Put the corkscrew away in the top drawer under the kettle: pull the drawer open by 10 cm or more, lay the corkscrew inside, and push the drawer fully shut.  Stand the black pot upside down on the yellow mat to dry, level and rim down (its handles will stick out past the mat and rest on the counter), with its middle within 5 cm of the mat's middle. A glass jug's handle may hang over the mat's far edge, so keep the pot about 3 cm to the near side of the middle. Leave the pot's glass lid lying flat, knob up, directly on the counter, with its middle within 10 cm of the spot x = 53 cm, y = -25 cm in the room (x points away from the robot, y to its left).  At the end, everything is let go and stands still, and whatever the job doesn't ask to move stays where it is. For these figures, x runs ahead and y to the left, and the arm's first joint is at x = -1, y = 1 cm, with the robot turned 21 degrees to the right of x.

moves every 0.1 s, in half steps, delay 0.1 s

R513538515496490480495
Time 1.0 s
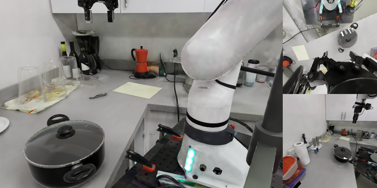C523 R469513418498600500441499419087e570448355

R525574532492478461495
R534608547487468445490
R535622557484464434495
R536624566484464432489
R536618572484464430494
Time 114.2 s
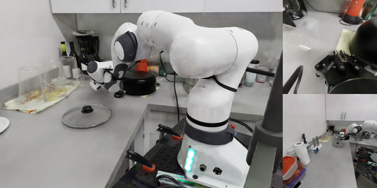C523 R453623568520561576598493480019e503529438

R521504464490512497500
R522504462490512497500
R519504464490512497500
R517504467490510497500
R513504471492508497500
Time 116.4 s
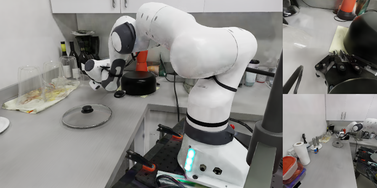C523 R456623562526565571596491473021e501523437

R479476554511496509514
R474478566513494511508
R474482560513494509506
R477486552511492507500
R480488542509492507500
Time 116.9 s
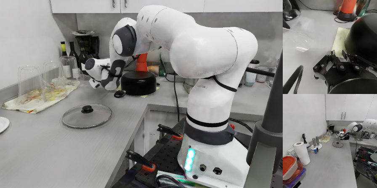C523 R455622566525564572596494472035e502526438

R481486536510492505500
R481482534510494505500
R481480534508494505500
R481478534510494505500
R481476530508494505500
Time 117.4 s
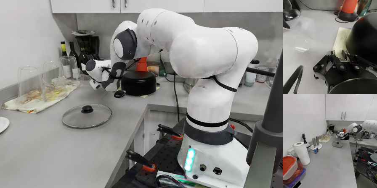C523 R455623567524564573596495473035e503529438

R482476524508496505500
R484476519506498505500
R485476513
R489476507
R494482503
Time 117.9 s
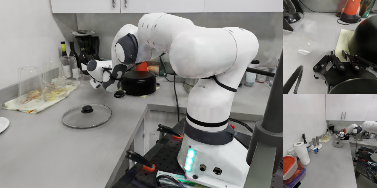C523 R453622570521562576597498475035e504533438

R498488500
R500494498
R502498496
R502498496
R502498496
R502498496
R502498496
R502498496
R502498496
R502498496
R502500496
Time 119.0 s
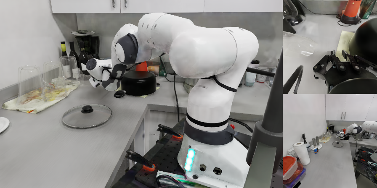C523 R452620571520562576597498475035e504532438

R505500494
R504502496
R502500496
hold
R500504498
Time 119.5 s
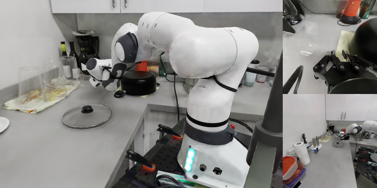C523 R453620570521562575597498475035e504532438

R500510498
R502516498
R502520500
R502522500
R500524502
